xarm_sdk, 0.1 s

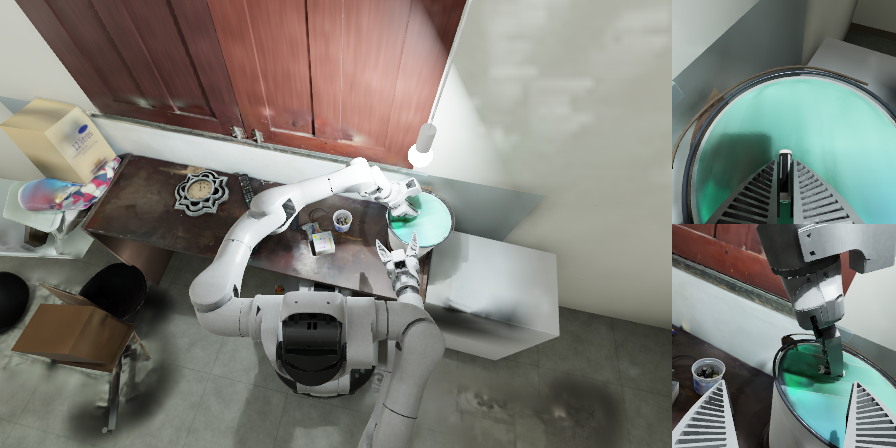R 361 -252 293, 93 2 -37, 14 -94 30, 119. L 494 -329 255, 18 -56 -81, -96 -26 -3, 12. Camera -200 -41 1403, 49 0 -87, 2 -100 1
right.set_servo_cartesian([361.3, -252.1, 293.1, 141.2, -61.7, 43.5])
right.set_gripper_position(843)
left.set_servo_cartesian([494.3, -329.0, 255.0, -177.8, -35.8, -76.1])
left.set_gripper_position(85)

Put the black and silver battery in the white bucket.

left.set_servo_cartesian([469.8, -377.6, 257.1, -179.7, -35.3, -75.2])
left.set_gripper_position(0)
